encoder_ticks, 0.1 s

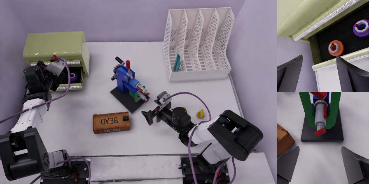R joints 40 84 9 65 -2 0, 262 -74 84, 73 66 -18, 67 -74 -1, 86. L joints 13 75 44 6 6 42, 394 401 173, 90 9 -42, -19 -79 -58, 66. Camera -165 16 952, 51 -4 -86, -4 -100 2
2504,3007,2153,2787,2030,2049,86,2197,2899,2546,2120,2120,2529,66

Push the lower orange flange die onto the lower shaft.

2504,3007,2153,2787,2030,2049,86,2208,3032,2771,1889,2142,2261,66
